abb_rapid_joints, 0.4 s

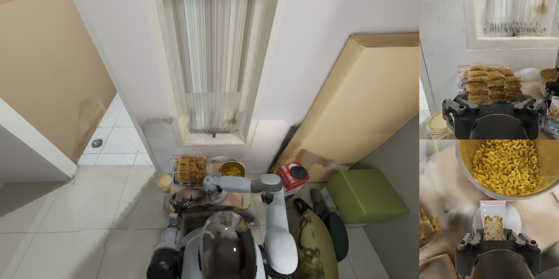R joints 6 75 -74 83 150 21 77, 491 -26 45, 25 -17 -95, -56 -83 0, 40. L joints 105 -79 -33 -128 -9 14 4, 417 209 184, 95 -13 -29, -14 -99 -2, 102. Camera -66 34 1312, 64 -1 -77, -3 -100 -2
T_ROB_R: MoveAbsJ [6.0,75.5,-73.5,82.9,150.4,21.3,76.6], vmax, fine, tool0;
T_ROB_R: g_MoveTo 39.6;
T_ROB_L: MoveAbsJ [104.5,-78.8,-33.4,-127.8,-8.8,14.2,4.0], vmax, fine, tool0;
T_ROB_L: g_MoveTo 101.8;

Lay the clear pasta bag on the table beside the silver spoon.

T_ROB_R: MoveAbsJ [7.0,75.1,-73.1,84.2,150.7,21.5,77.8], vmax, fine, tool0;
T_ROB_R: g_MoveTo 29.8;
